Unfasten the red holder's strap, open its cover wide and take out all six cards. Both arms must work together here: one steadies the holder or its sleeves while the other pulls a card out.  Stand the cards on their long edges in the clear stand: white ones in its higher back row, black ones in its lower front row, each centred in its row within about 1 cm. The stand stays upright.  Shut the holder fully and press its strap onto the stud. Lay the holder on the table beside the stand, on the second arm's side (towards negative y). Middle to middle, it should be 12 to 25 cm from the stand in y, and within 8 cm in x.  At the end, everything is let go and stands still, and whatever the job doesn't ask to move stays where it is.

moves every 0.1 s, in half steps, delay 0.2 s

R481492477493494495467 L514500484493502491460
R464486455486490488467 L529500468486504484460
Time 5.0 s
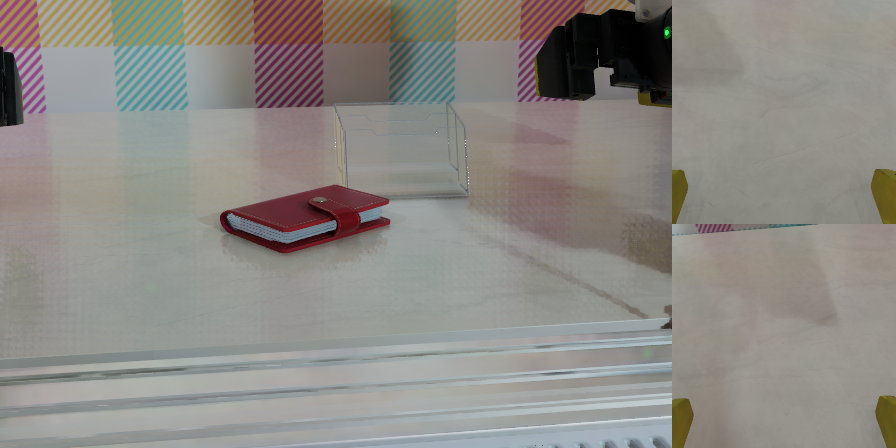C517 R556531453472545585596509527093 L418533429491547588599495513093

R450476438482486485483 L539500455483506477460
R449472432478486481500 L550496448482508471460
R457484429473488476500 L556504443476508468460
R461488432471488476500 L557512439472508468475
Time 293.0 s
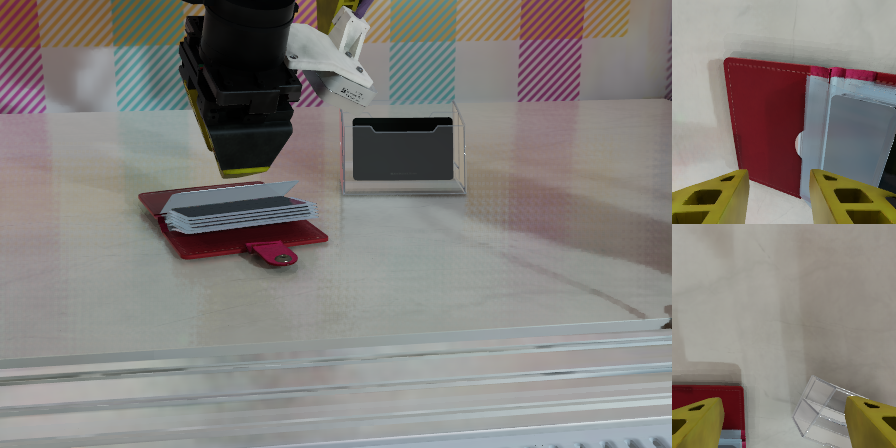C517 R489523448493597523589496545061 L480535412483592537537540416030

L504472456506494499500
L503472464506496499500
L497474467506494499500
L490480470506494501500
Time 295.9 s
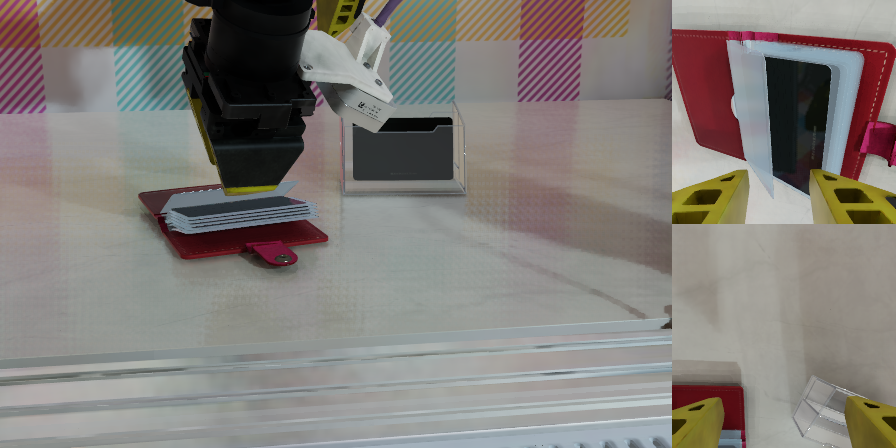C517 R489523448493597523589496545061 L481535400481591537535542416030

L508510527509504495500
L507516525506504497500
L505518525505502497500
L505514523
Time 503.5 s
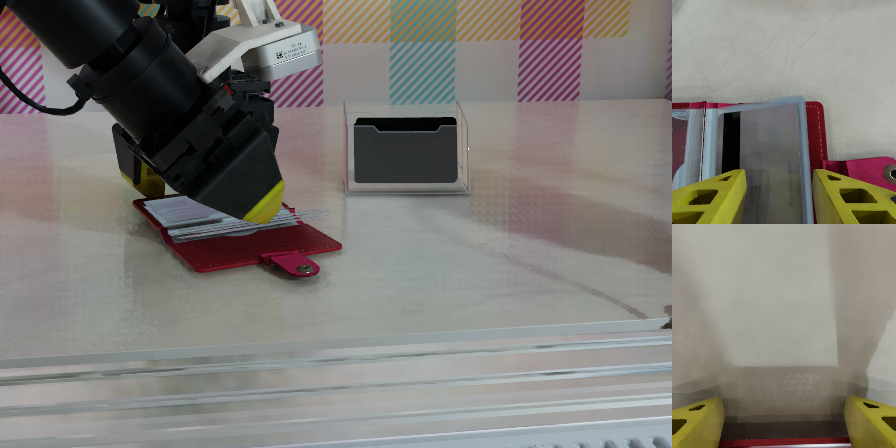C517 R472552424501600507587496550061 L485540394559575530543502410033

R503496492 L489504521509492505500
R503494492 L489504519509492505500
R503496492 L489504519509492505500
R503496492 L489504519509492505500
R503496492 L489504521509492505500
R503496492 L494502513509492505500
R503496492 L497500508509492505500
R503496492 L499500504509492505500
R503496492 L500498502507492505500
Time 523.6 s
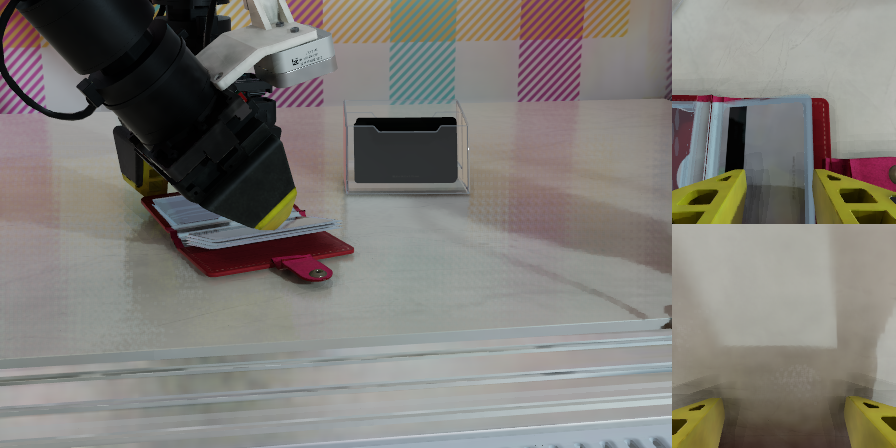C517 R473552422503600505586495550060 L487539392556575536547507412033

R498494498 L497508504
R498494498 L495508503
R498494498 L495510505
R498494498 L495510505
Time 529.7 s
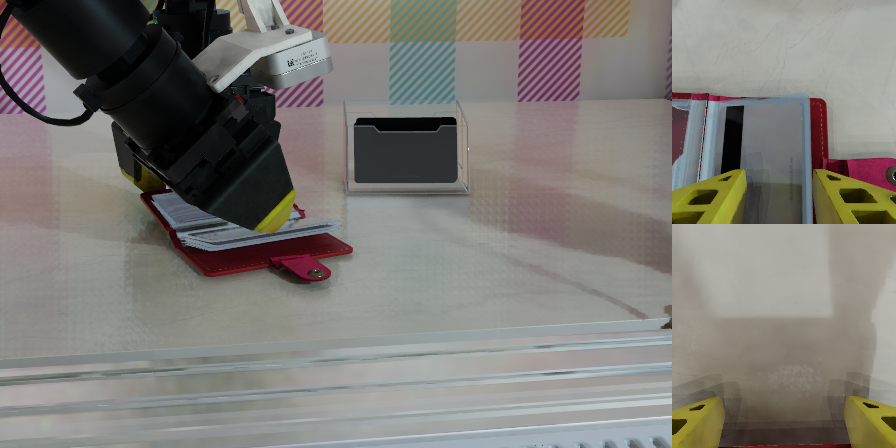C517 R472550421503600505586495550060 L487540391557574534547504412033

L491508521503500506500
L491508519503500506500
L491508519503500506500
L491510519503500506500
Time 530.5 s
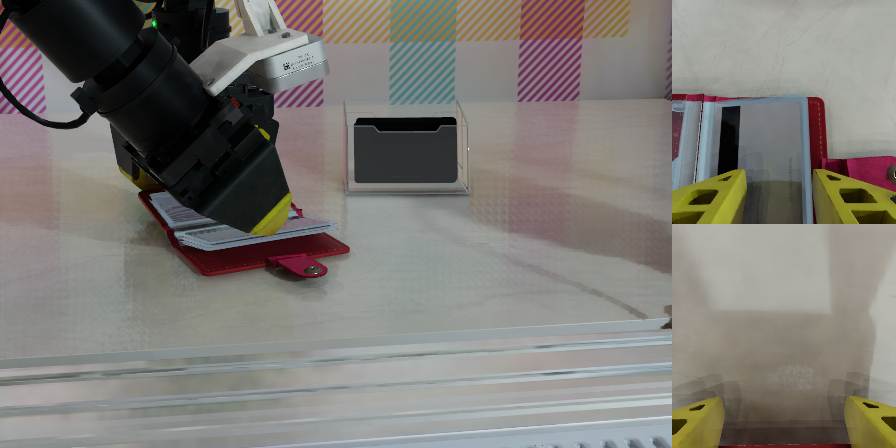C517 R472550422502600506586495550060 L486541392558575532545503411033

L494502517503496505500
R502502498 L492502517503496505500
R502502498 L492500515503494505500
R502502498 L492500515503494505500
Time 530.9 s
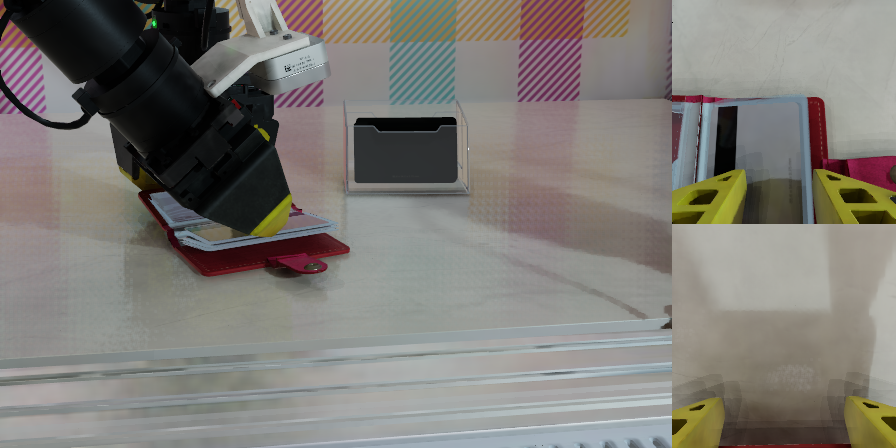C517 R472550422502600506586495550060 L486541392559575532544503410033

L492500515503494505500
L492500515503494505500
L492500515503494505500
L492500515503494505500
L492500515503494505500
R502502498 L494500515503494505500
R502504498 L492502513503494505500
R503504496 L492500511503496505500
R503504496 L492500511503496505500
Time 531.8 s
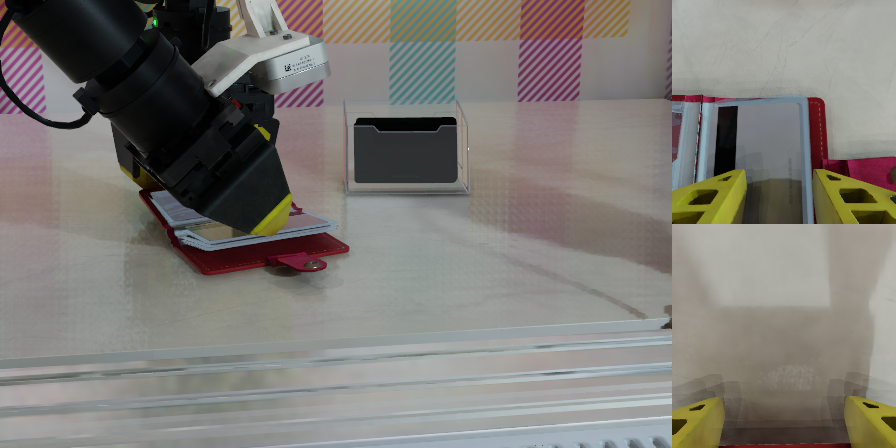C517 R472550422502600506586495550060 L486541392558575532544503410033

R503504496 L492500511503496505500
R503504496 L492500511503496505500
R503504496 L492500511503496505500
R503504496 L492500511503494505500
R503504496 L497500506503494505500
R503504496 L500500500503494505500
R503504496 L500500498503494505500
R503504496 L503500494504494503500
R503504496 L506498489504496503500
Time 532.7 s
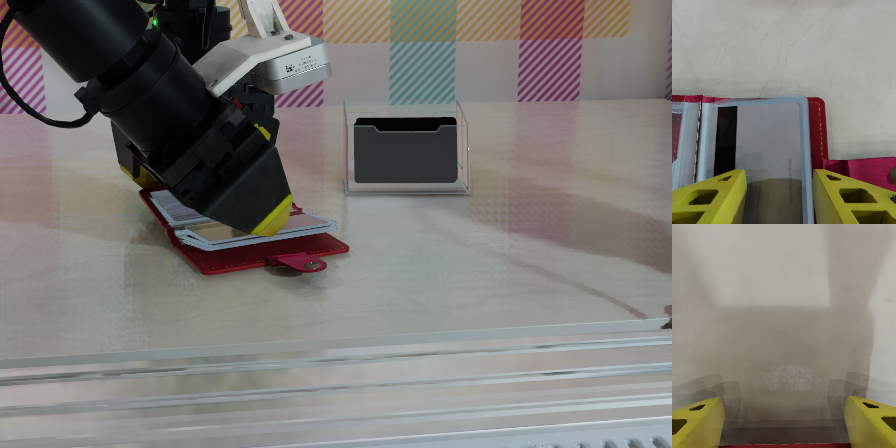C517 R472550422502600506586495550060 L486541393557575532544505410033

R503504496 L506498487
R502504498 L506496487
R502504498 L506494485
R502504498 L506494485
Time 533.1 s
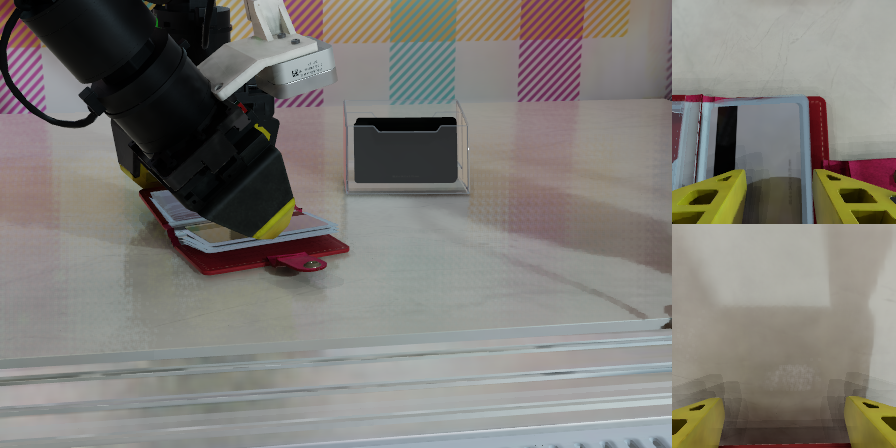C517 R472550422502600506586495550060 L487541392555576534545508411033

R502504498 L506494485
R502502498 L506494485
R502502498 L506494485
R502502498 L506494485
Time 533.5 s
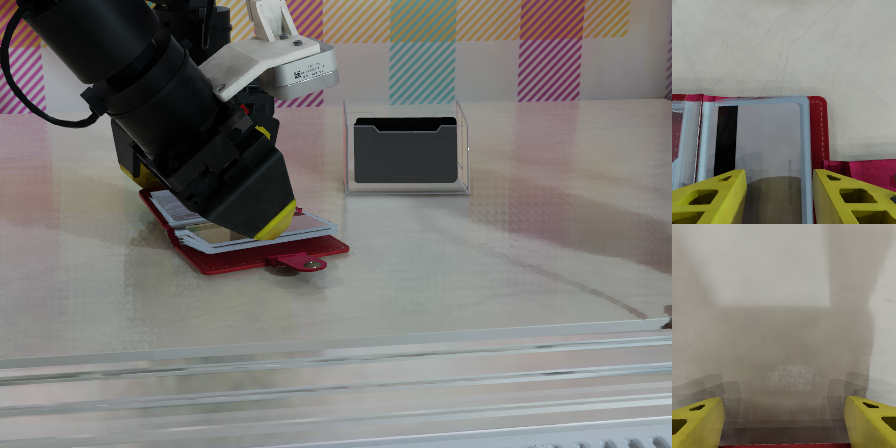C517 R472550422502600506586495550060 L487541392555576535545508411033

R502502498 L506494485
R502502498 L506494485
R502502498 L506494485
R502502498 L506494485
R502502498 L506494485
R502502498 L506494485
R502502498 L506494485
R502502498 L506494485
L506494485
R502502498 L504494486
L502496488
L502498488
L501504490
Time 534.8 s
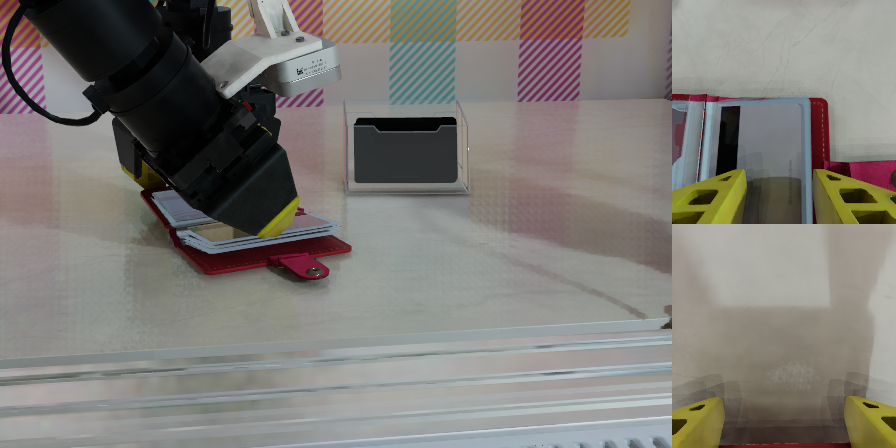C517 R473550422502600506586495550060 L487540392555575536547508412033

L501504492
R498502502 L503504492
R494502503 L505502493
R489502509503500506500 L505500493
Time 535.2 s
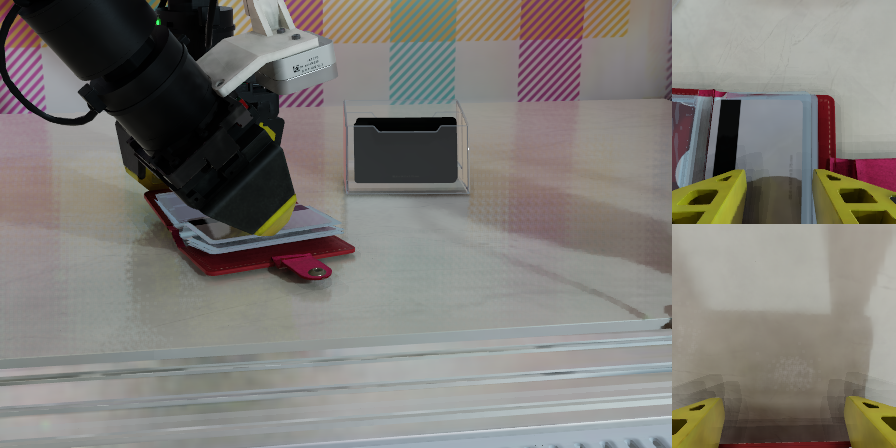C517 R474550421504600505586494550060 L486541392554576537548508412033

R489502509503500506500 L505500495
R489502509503500506500 L505500495
R489500509503500506500 L503502494
R489498509501500506500 L503502494
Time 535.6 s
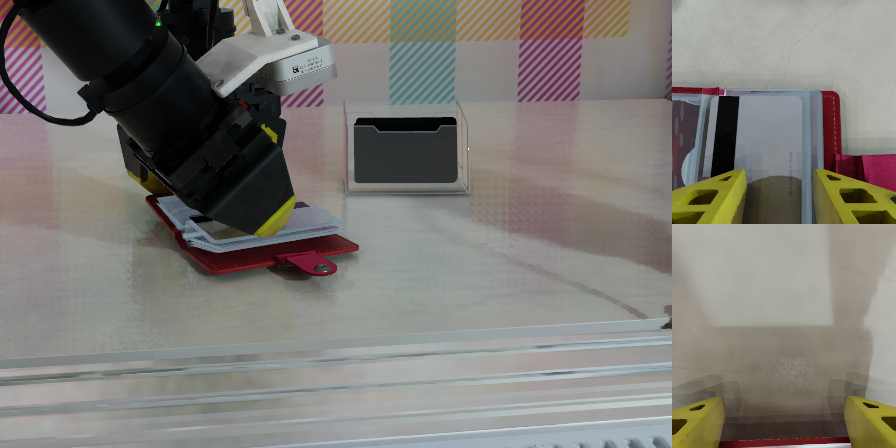C517 R474551421505600505586494550060 L486540392554575537548508413033

R491496507 L503502494
R491494507 L503502494
R491496507 L503500494
R493496507 L503500496
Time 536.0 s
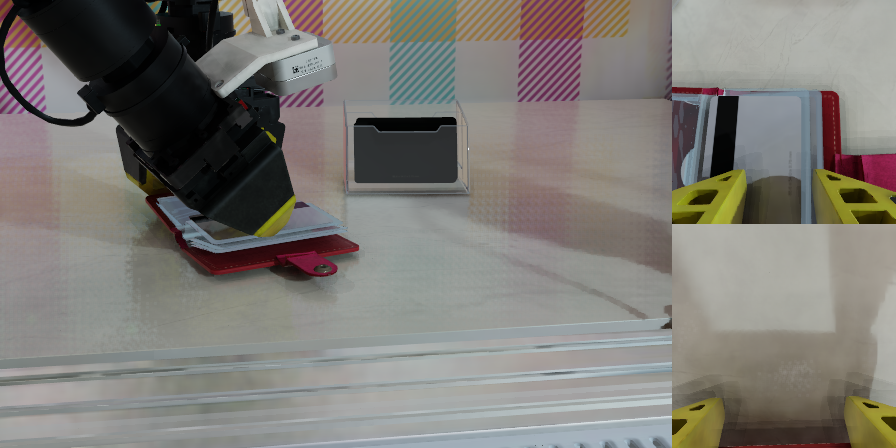C517 R473551421504600504586495550060 L486541392555575536548508412033

R495496507
R497494506
R497496504
R495496503
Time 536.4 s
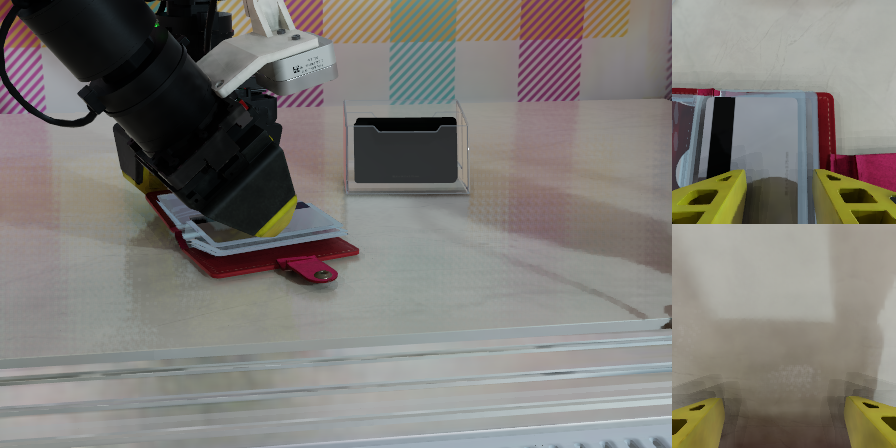C517 R473551421503600504586495550060 L487541391555575536547507412033

R497474508502500500510 L502484488
R496452512502500500510 L501470476
R506440503498502498529 L500470472498484500507
R526448486493504491524 L495482477496466499507
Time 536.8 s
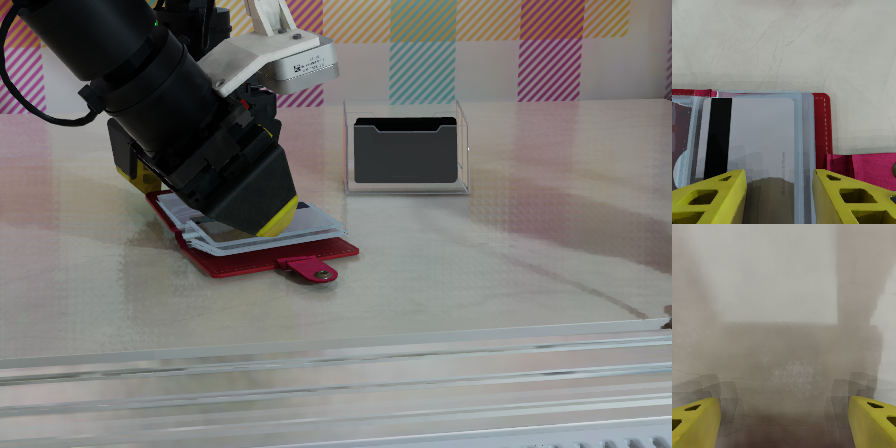C517 R470547423499600507586498551069 L488539389557575535545507411033

R540480477490504484512 L486502482494450501500
R537494481490504484500 L477514489492440503500
R526492487493504489500 L473510494494434503500
R519492491495504493500 L474502500498432502500
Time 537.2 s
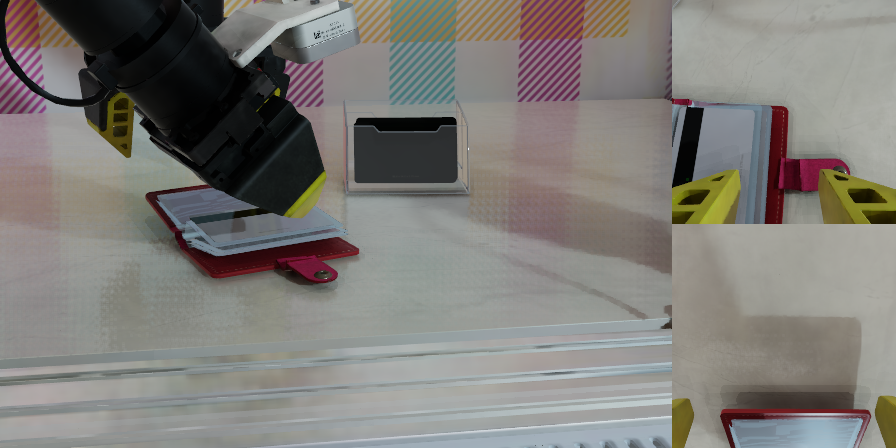C517 R471541422500600506586497551092 L491536383555574538554503416039

R521496483495504493500 L473500502498432500500
R526498473493504493500 L475496505500430500500
R531500464493504493500 L477492507502430498500
R529488464495504495500 L483488508502430498500
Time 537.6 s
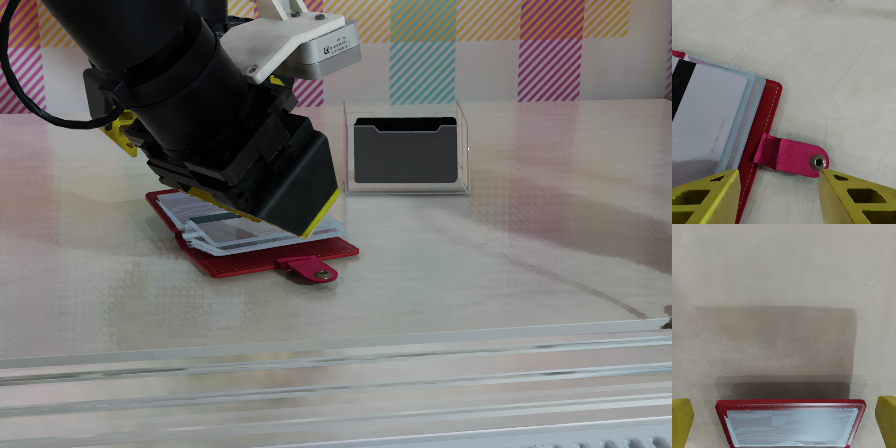C517 R473542421503600504586496551092 L490538378544576547573500432039

R516470470499506504500 L483492508502430500500
R506464471501506508500 L479496505502430502500
R505468466501504508500 L480500511505432505500
R505476462499504506500 L481500518511434506500
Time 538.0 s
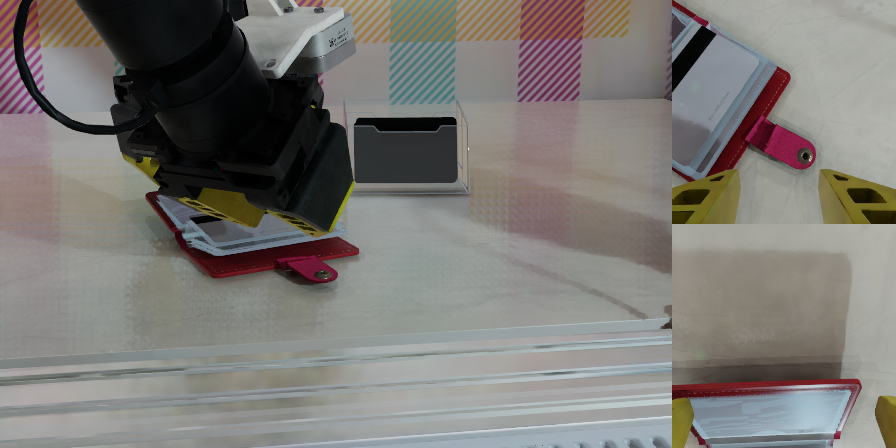C517 R479545416509600499586493550092 L492537374534577555588495453039

R507480463 L483500522513434508500
R509480463499504504500 L485498522515438508500
R509478465499504504500 L485496522517438508500
R507478465499504504500 L483496522517440510500
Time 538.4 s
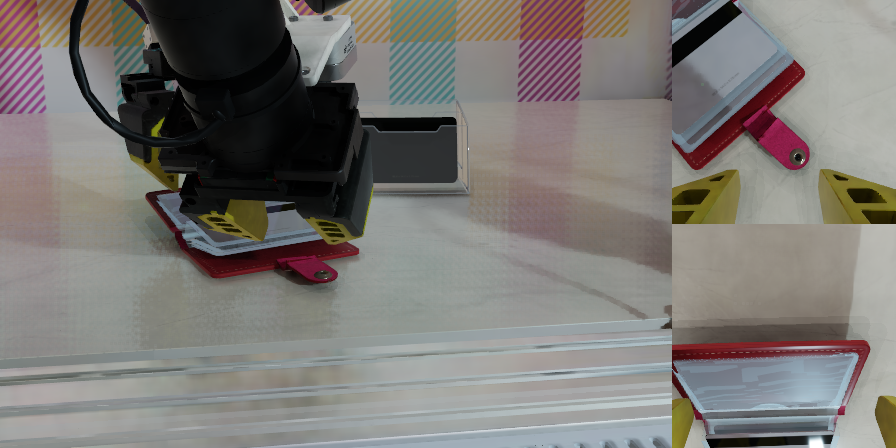C517 R482545410510599497586493551092 L495538374519577561597495477039

R509478463499504504500 L481498522518442513500
R511480463497504504500 L477498519518446513500
R506480473499506504500 L471496516518458515500
R500478484501506506500 L471494516518458517500
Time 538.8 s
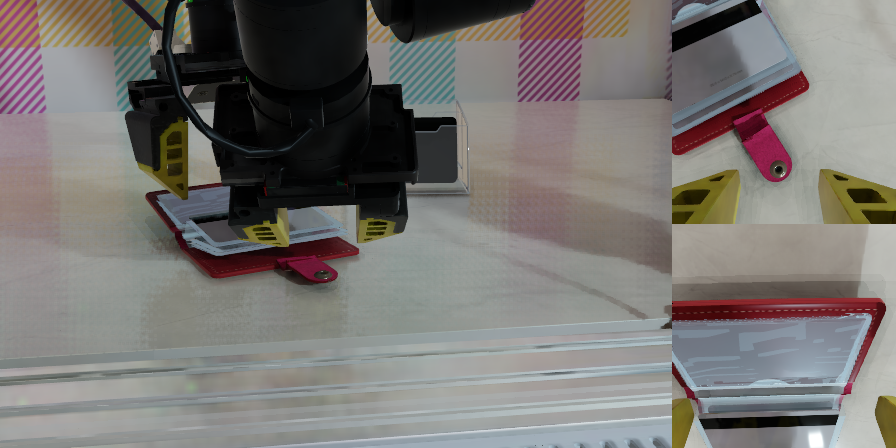C517 R484545405511599494586494551092 L499539374504576564600493502039

R497478490503506506500 L475494517518456517500
R497480490503504506500 L480498515518454519500
R497478492503504505500 L476500511515454520500
R497478492501504504500 L468498510515464522500
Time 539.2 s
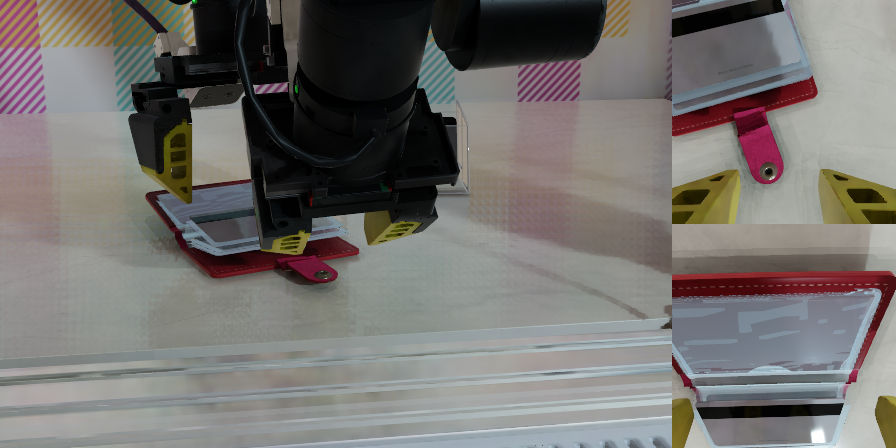C517 R485545404510599494586494550092 L500540375493576565598492519039

R497480494 L466498509515464522500
R501488494 L467498507513464524500
R503496496 L471498508513470524500
R505502497 L467496507511480524500
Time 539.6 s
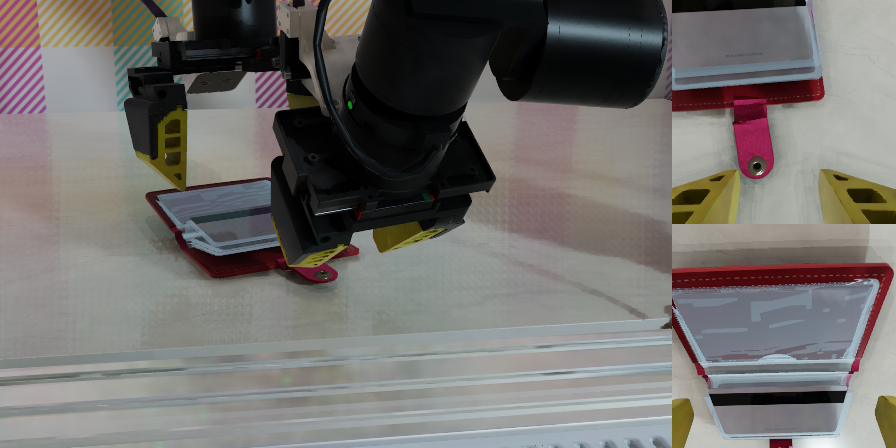C517 R484542404508600495587496549092 L503541375481575563592492537039

R504504499 L459494506509488523500
R504504499 L463492507509494523500
R502504498 L469494508507498523500
L471494508507498523500
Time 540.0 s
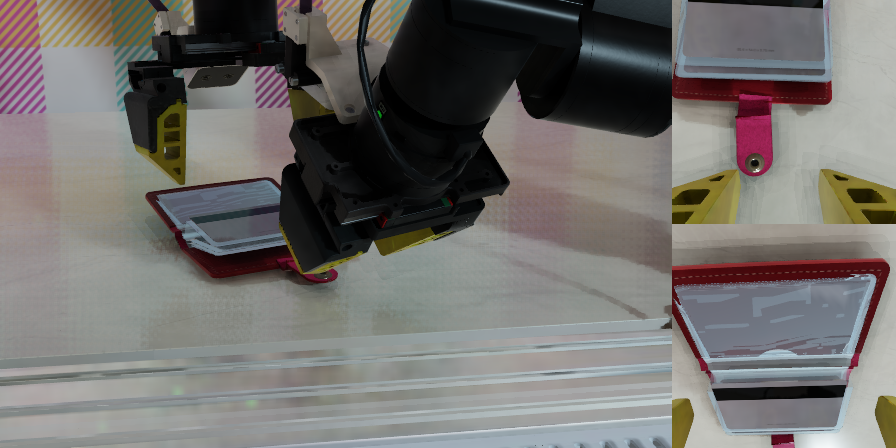C517 R484542404507600495587496549092 L503542375474574562588492547039

R502504498 L473494508507500521500
L475490509508500517500
L479490507506502513500
L487492504503502508500
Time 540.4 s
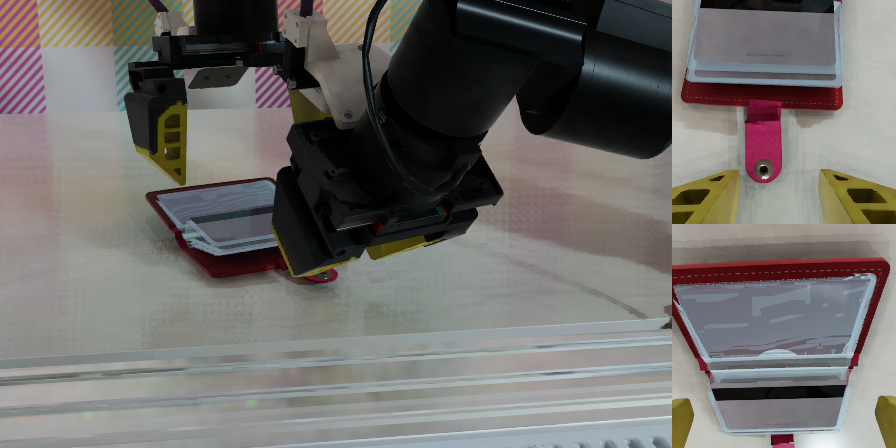C517 R484542403507600495587496549092 L501542375470572562588496548039

L494496501
L496500501
hold
hold
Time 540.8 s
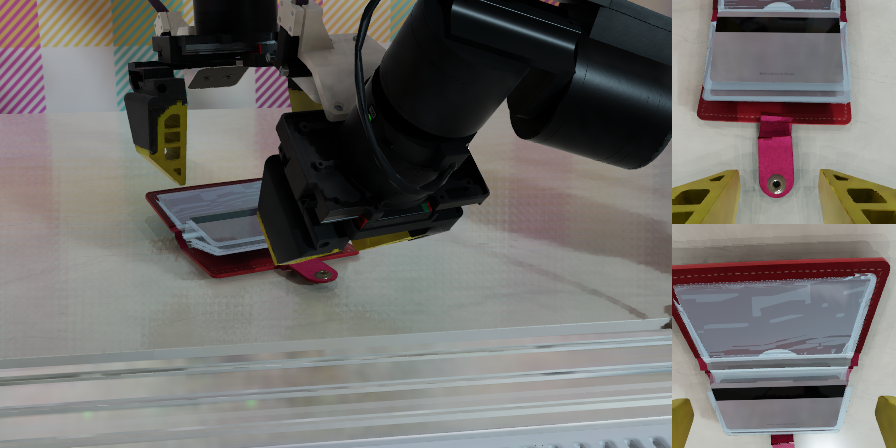C517 R484542403507600495587496549092 L499541376467569564588499547039

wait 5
R500508498 L497510504
R500512498498498498500 L493516507
R501516496496496497500 L493520509
R498514498 L495518509
R499520496 L496518512500500498495
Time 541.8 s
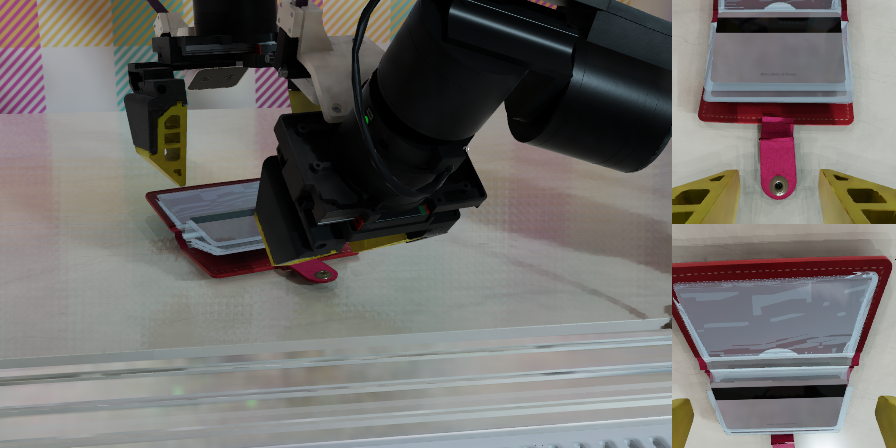C517 R484542403508600495587496549092 L498542376466569564588500547039

R499524496 L498520512500500498495
R499528496 L494522513
R499530496 L496522514
R496530499 L496520512
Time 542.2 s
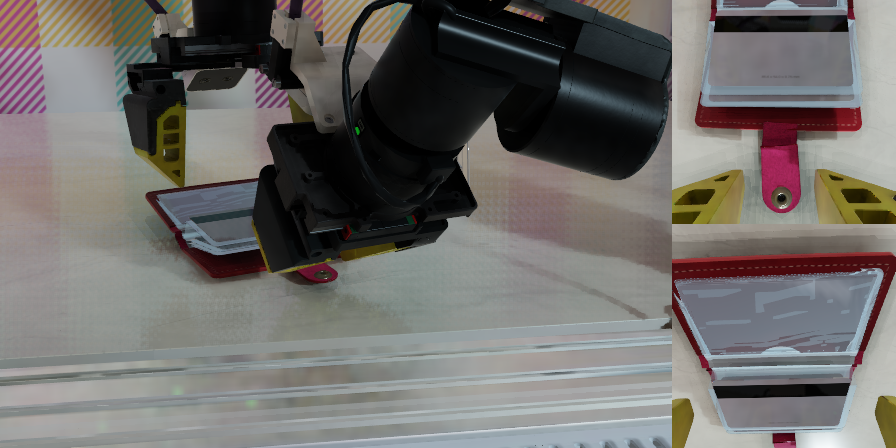C517 R484542402508599494587496549092 L498543377466569564588500547035

R494526501 L499516508502500498485
R491524505 L499514506502500498485
R491524505 L499510506502500498492
R491524505 L499510506
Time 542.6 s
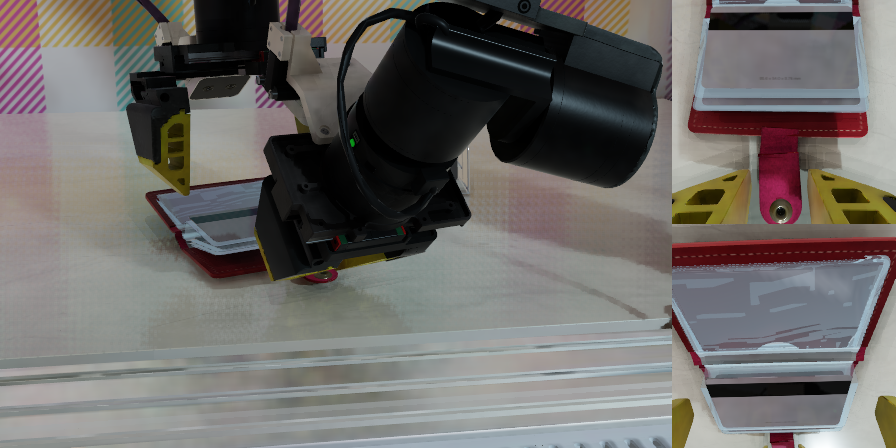C517 R485543402509599493587495549092 L497545378466570564588500547021

R491524505 L499510504
R493520505 L499510504
R494512503 L499510504500500498480
R495504503 L499508504500500498480
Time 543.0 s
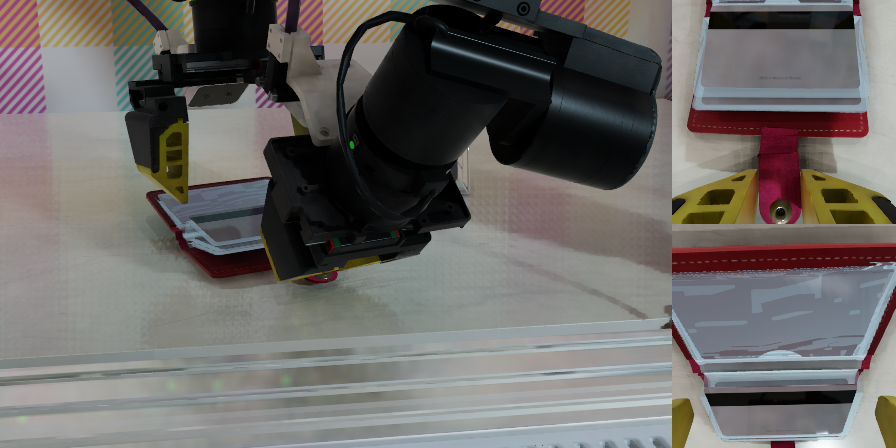C517 R484545402509599493587495549092 L497545378466569564588500547020

L500506502500500500482
L500506502500500498482
L500506502498498498482
L500506502
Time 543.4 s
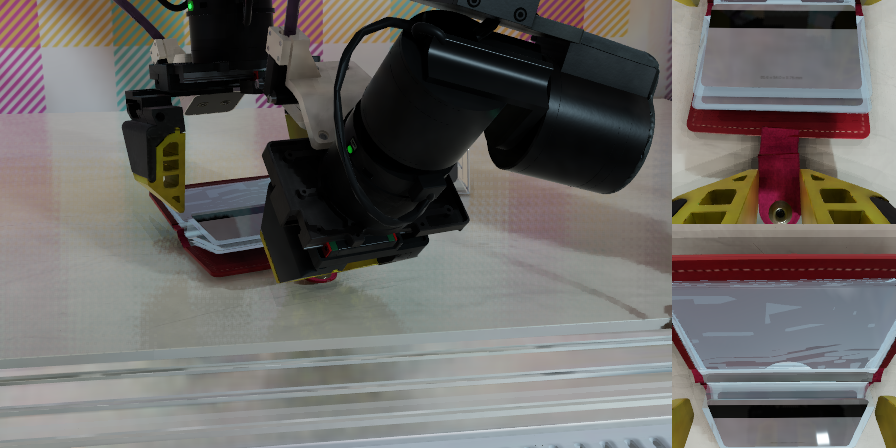C517 R484546402509599493587496550092 L497545378467569565589499546019

L500506500
L500506500
L500506500
L500506500
L500506500
L500506500
L500506500
L500506500
L500506500
R502500502500504500500 L500506500
R503502505500506500500 L500506500
R503504505500506500500 L500506500
R503508505 L500506500
R504510503 L500506500
R502514502 L500506500
R502512502 L500506500
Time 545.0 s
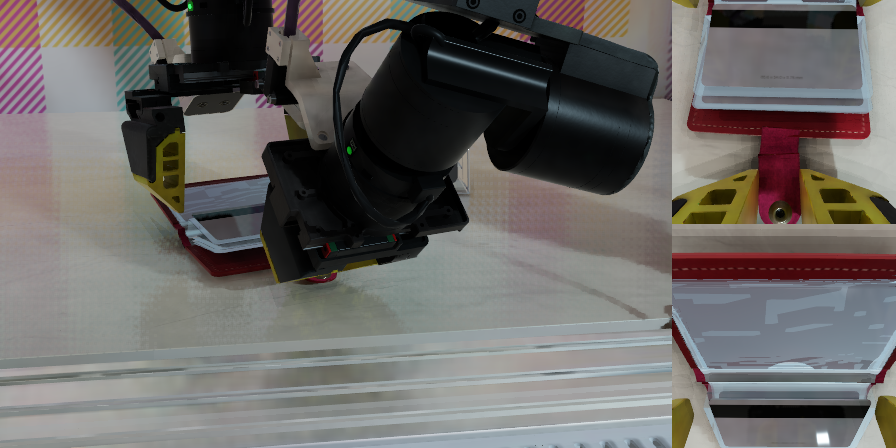C517 R484546402509599493586496550092 L497545378467568565589499546019

R500508502 L500506500
R502506502500504500488 L500506500
R502506502500504500488 L500506500
R500506502500504500493 L500506500
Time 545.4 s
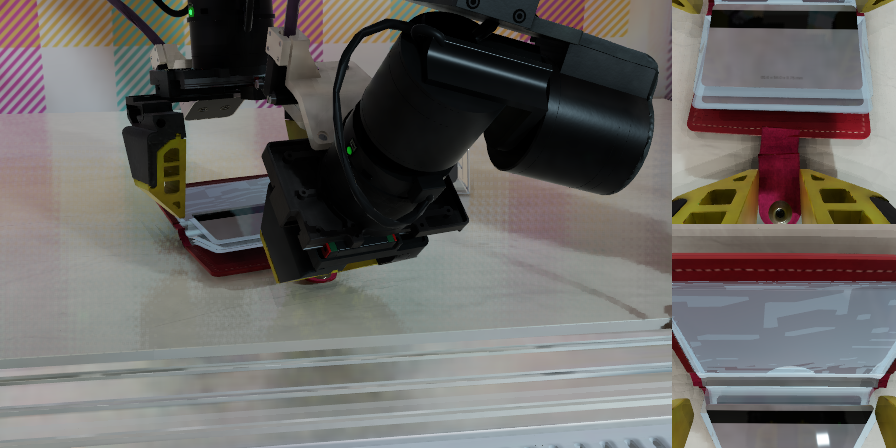C517 R484547402509599493586496550088 L497545378467568565589499546019

R502506502500504500494 L502506500
R500506502500504500494 L500506500
R500506500500504500494 L500506500
R500506500500504500504 L500506500
R500506500 L500506500
R500504502 L500506500
R499502504 L502506500
R497502504 L502506500
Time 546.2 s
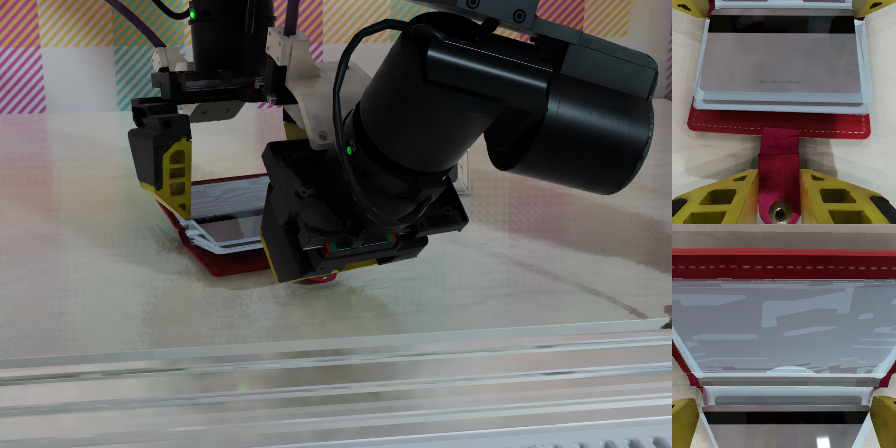C517 R484547402509599493587496550087 L497545378467568565589499546019

R497502504 L500506500
R499502504 L500506500
L502506500
L500506500
L502506500
L502506500
L502506500
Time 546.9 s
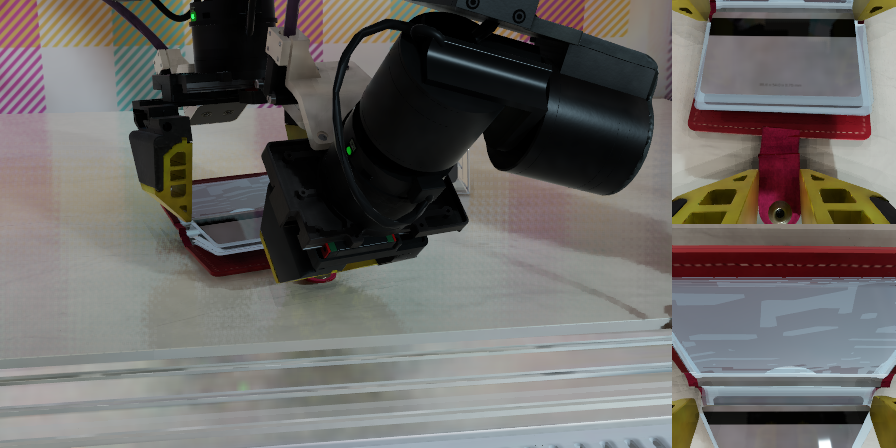C517 R484548402509599492587496549087 L497545378467568565589499546019

L502506500
R497498504 L502506500
R497496506 L502506500
R495494507 L502506500
R495492509 L502506500
R490492513 L502506500
R488490514 L502506500
R487490518 L502506500
R487488520 L502506500
R485488520 L502506500
R487488520505500505500 L502506500
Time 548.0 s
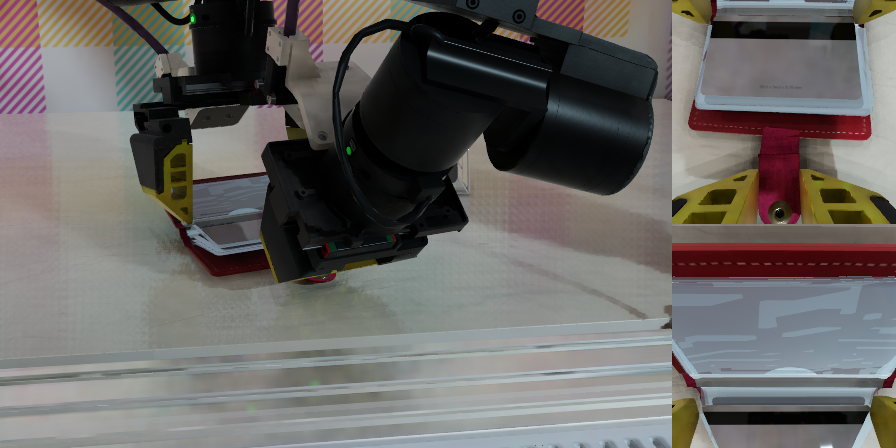C517 R485548401511599490587496549087 L497545378467568565589499546019

R487486520507500505500 L502506500
R487486518507500505500 L502506500
R487486518507500505500 L502506500
R487488518507500505500 L502506500
R488490516506500503500 L502506500
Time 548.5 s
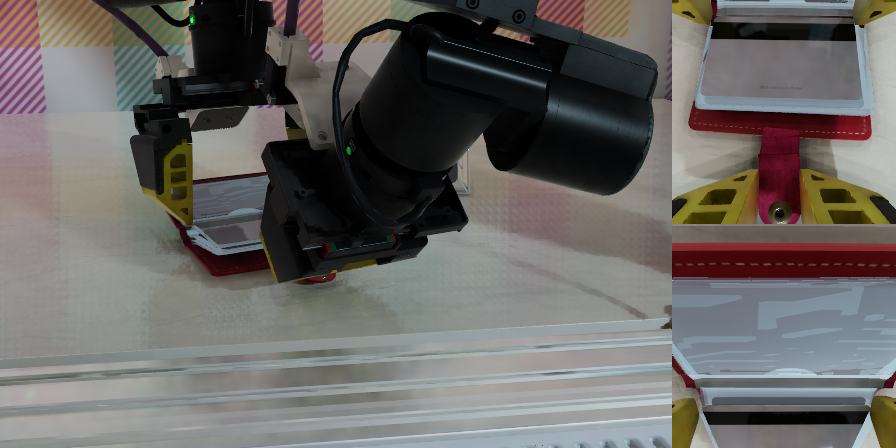C517 R485548401511599489587496549087 L497545378467568565589499546019

R490494511 L502506500
R496500501 L502506500
R499498490 L502506500
R500498488 L502506500
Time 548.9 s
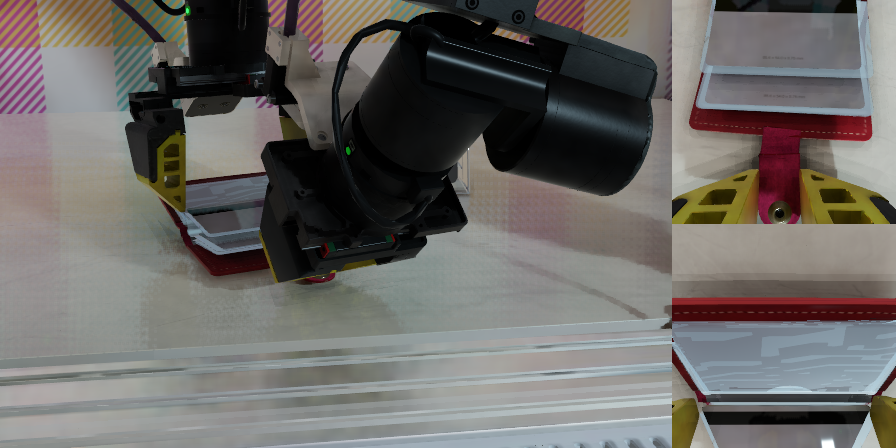C517 R483547405509599493588495548087 L497545378467568565589500546019

R499498490 L502506498
R501498492 L502506500
R501498494 L502506500
R501498494 L502506500
R501498494 L502506500
R501498496 L502506498
R503498496 L502506500
R503498496 L502506500
R503498496 L502506498
R503498496 L502506498
R503498496 L502506500
R503498496 L502506500
R503498496 L502506500
R503498496 L502506498
R503498496500500500514 L502506498
R503498496500500500507 L502506500
R503498496500498500505 L502506500
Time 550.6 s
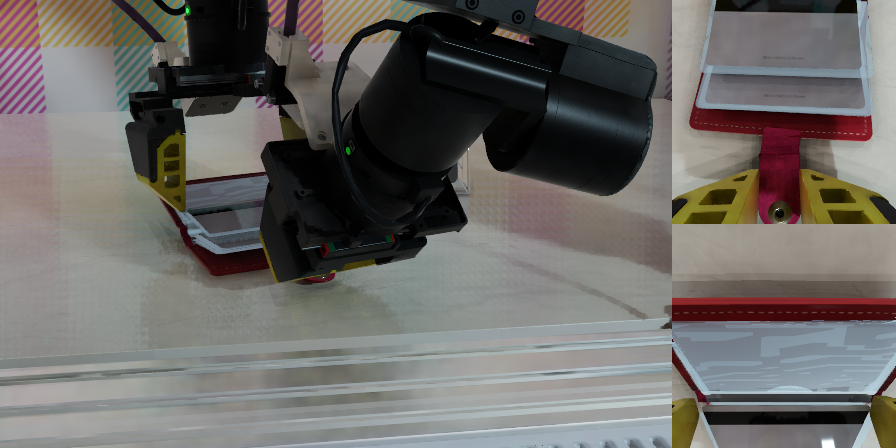C517 R483547405509599493588495547088 L497545378467568565589500546019

L502506500
L502506500
L502506500
L502506500
L502506500
R500498502500498500500 L502506498
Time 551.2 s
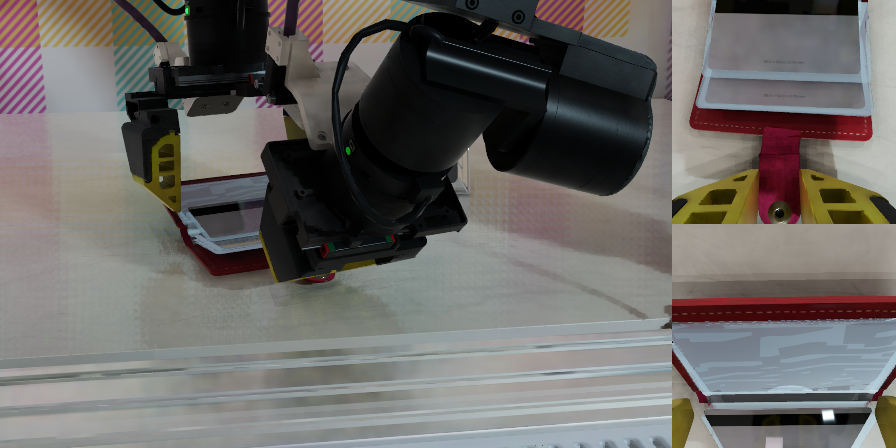C517 R483547405509599493589495546092 L497545378467568565589500546019

R497496508500502502500 L502506500
R497498510 L502506500
R497500510 L502506500
R497502510 L502506498
R497504510 L502506498
R497504510 L502506498
R497504510 L502506500
R497504510 L502506500
R499504510 L502506498
R497504508 L502506498
R497504506 L502506498
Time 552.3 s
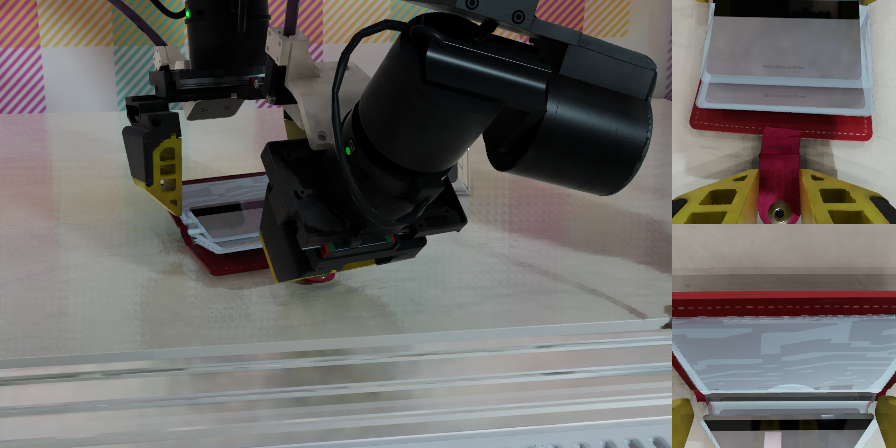C517 R483547405509599493588495547092 L497545378467568565589500546019

R497504504 L502506500
R497504504 L502506500
R497504504 L502506498
R497504504 L502506498
R497504504 L502506498
R499502504 L502506500
R499502504 L502506498
L502506498
L502506498
L502506498
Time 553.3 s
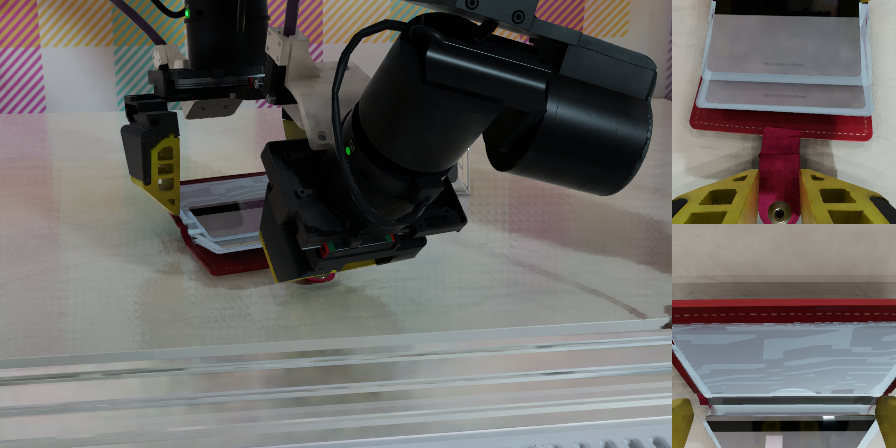C517 R482547405508599493588496546092 L497545378467568565589500546019

L502506498
L502506498
L502506498
L502506498
L502506498
L502506498
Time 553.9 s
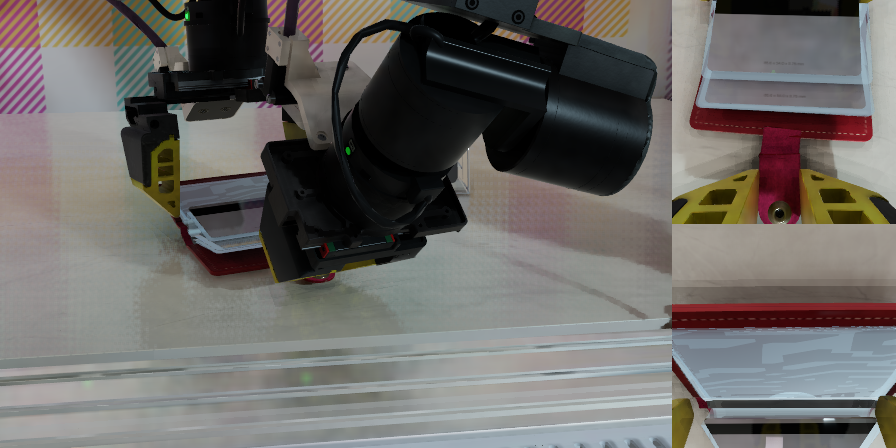C517 R482548405508599493589496546092 L497545378467568565589500546019

R502500500 L502506498
R506500501 L502506500
R506500501 L502506498
R506500501 L502506498
R506500501500502498488 L502506498
R506500501500502498488 L502506498
R504500499500500500492 L502506498
R501500496 L502506498
R501500496 L502506498
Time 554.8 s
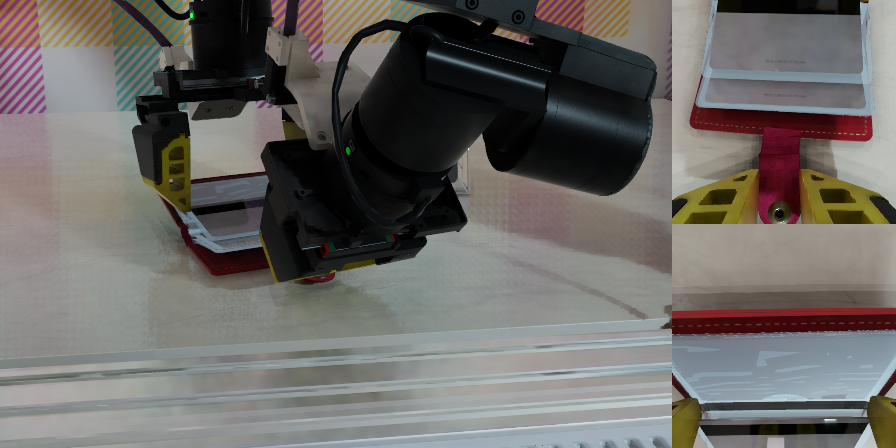C517 R483548406509599493589496545084 L497545378467568565589499546019

R501500496 L502506498
R501500496500500500507 L502506498
L502506498
L502506498
L502506498
L502506498
L502506498
L502506498
L502506498
L502506498
L502506498
R499498504 L503504496
R497496510 L503502496
R494494515502500500500 L505502495
R489492519 L505500493
R485492524504500503500 L505500491
R482490530 L505498491
R481488536506500503500 L508498487
R478488541508500503500 L510498483
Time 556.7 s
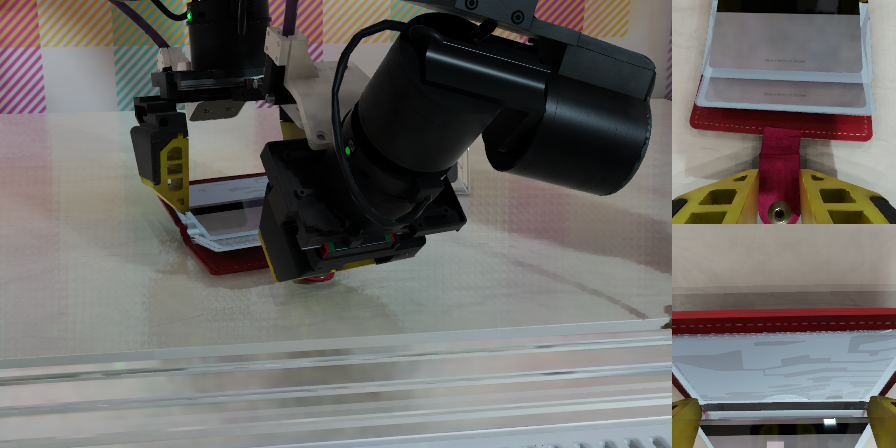C517 R483548407509599492589495546084 L497545379466568565588499547019

R477486547509502505500 L511498481
R477484551509502505500 L513498478
R476484557511502508500 L514498476
R473484561513502508500 L516498474494502497490
